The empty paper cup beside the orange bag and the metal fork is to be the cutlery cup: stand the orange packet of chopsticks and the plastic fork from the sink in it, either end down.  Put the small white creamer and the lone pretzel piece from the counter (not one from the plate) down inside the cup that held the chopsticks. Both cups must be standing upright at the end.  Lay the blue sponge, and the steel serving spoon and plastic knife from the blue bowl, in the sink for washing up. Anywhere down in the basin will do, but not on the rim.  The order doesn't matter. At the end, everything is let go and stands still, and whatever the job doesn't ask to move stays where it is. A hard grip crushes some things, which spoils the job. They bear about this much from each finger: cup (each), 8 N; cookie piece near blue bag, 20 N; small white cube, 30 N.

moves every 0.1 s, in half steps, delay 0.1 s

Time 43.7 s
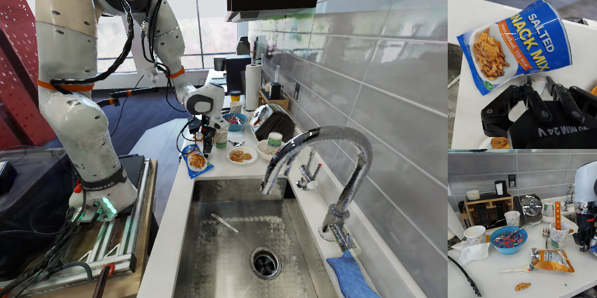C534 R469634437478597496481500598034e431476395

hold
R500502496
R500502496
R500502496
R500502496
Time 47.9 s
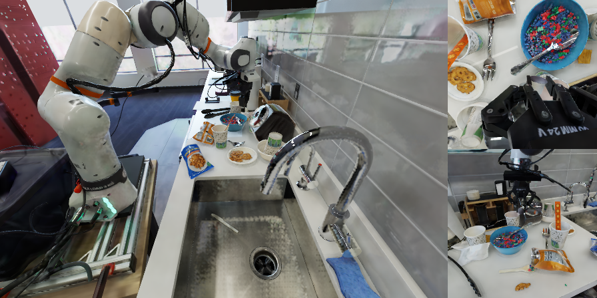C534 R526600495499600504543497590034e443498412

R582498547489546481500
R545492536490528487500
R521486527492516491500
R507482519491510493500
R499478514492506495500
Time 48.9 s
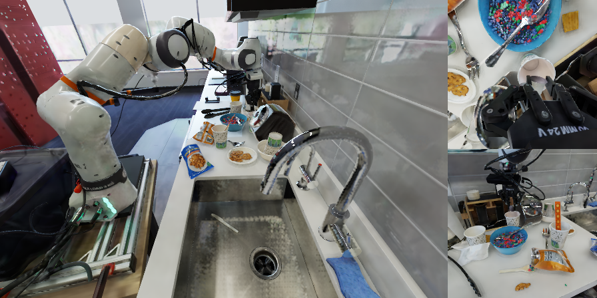C534 R539600501508600498563496577034e448515419

hold
R504502495
R502502496
hold
hold
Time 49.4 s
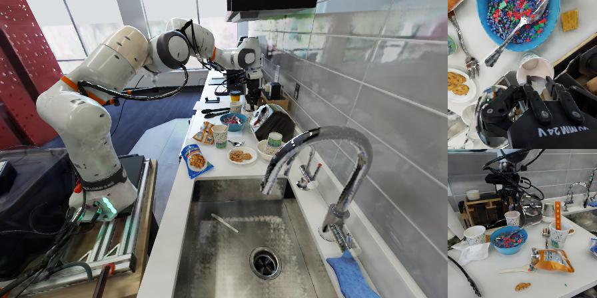C534 R539600502509600497564496577034e448516420

hold
R498510501
R498522501
R498544501
R499562503
R502570503
R506572506
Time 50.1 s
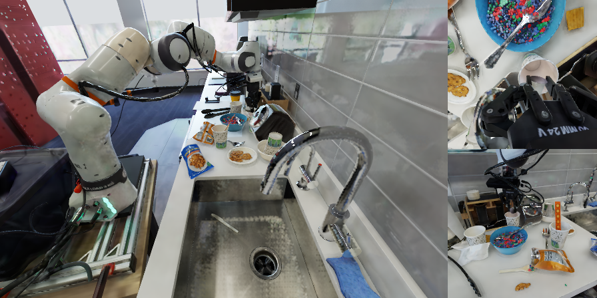C534 R539605501509600496564498577034e448518420

R504562507
R505552509
R503536512506498499500
R503524512507498500500
R501512513507500500500
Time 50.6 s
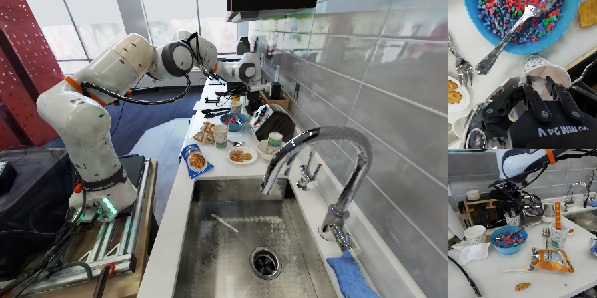C534 R540616500509599495564498577034e449523421

R501506513507500500500
R501502513507500500500
R499502514507500500500
R499502514507500500507
R499502514507500500507
R499502510505500501505
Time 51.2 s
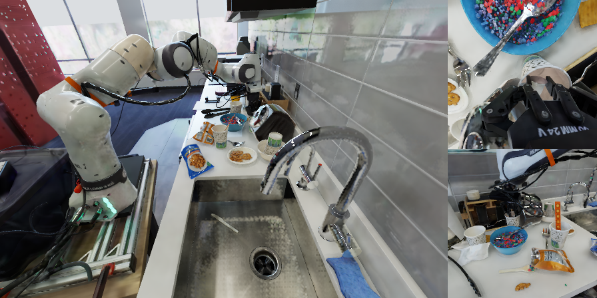C534 R540617500510599496564497577037e449524421

R499502505
R497486502
R495470503
R486434504
R477402504
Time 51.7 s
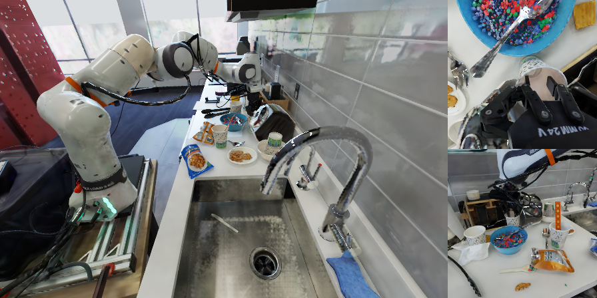C534 R541616502510600498564495577039e449523421

R442398509500506504500
R410410509500510507500
R369444511501518509500
R340476509502522511500
R320506507503526510500
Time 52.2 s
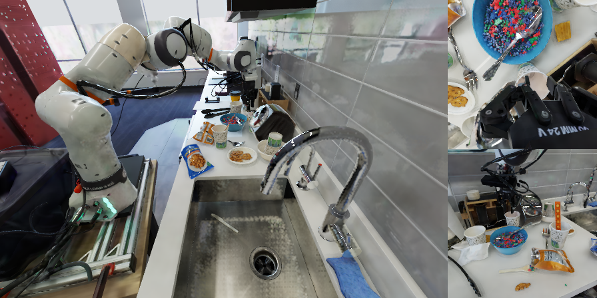C534 R535602507510600502566492574039e445514421

R310524502504528507500
R305534493504528507500
R303536490504530507500
R308540487507534508500
R312540486511540510500
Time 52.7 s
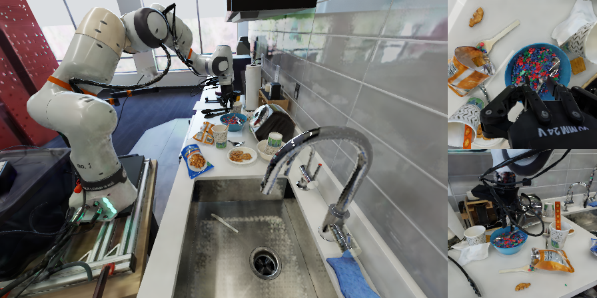C534 R500608516506600505579492561039e429499422

R321550486514550512500
R326558485517560518500
R344560484518562519500
R361560483518562519500
R400542481513550513500
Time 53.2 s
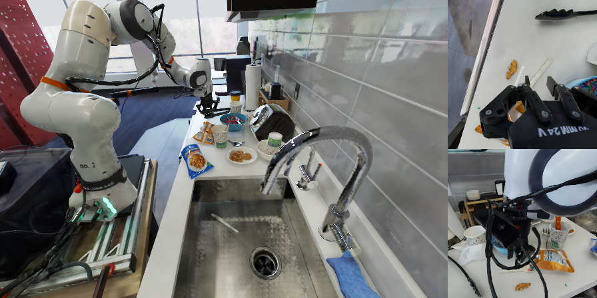C534 R468621521500599516595495532039e418494423

R428526478509538511500
R462506479504522507500
R480494479502512503500
R492486479501508502500
R493484481
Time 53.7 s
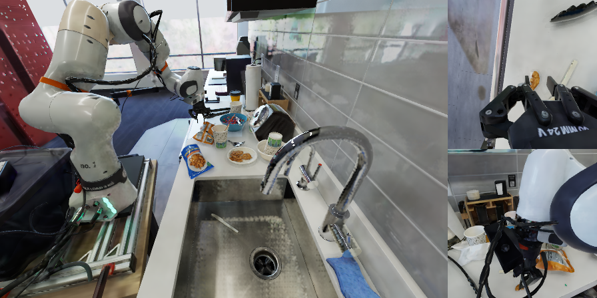C534 R458627521498598522599499513039e415493424

R493486481
R493486481
R492488484
R495492487
R496496493
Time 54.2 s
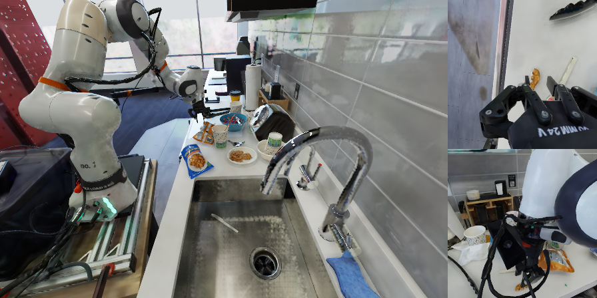C534 R457626519498598522599500512039e415492423

hold
hold
R501504502
R504502502
R504502502
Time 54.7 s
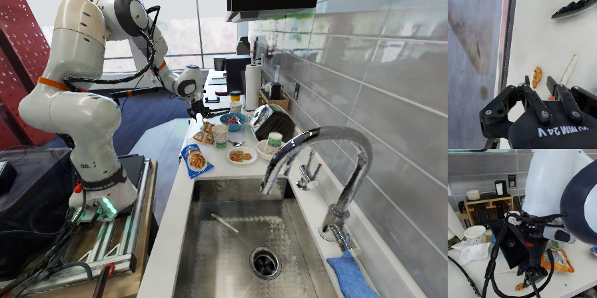C534 R456625518498598522599500511039e414491422

R504502502
R504502502
R502502503
R502502503
R502504503
R502514503
R503524505500502500500
R505544509500504500500
R507562512499506498500
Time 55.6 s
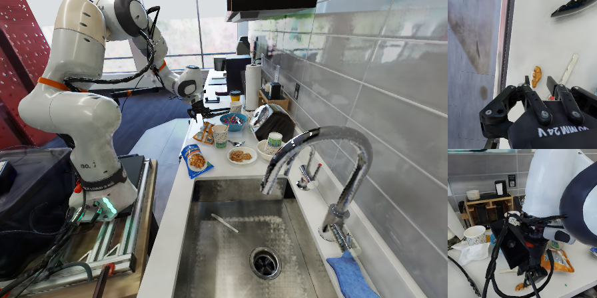C534 R457626518498598522599500511039e414491422

R505562516
R502556520
R501540521
R501526521
R501514518
